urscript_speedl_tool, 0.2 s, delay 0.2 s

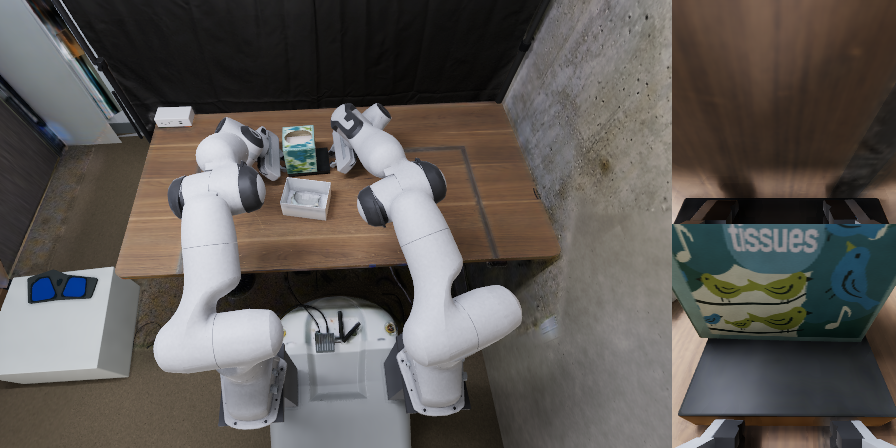R -30 1098 929, -64 77 -7, -10 1 99, 44. L -214 1101 909, 64 77 7, -11 0 99, 43. Camera 1119, -1 86 50, 100 1 0

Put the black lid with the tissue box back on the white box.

speedl(in_tool([0.041, 0.000, -0.050, 0.00, 0.00, 0.00]), a=5) # right
rq_move(111) # right
speedl(in_tool([-0.043, -0.003, -0.048, 0.00, 0.00, 0.00]), a=5) # left
rq_move(111) # left
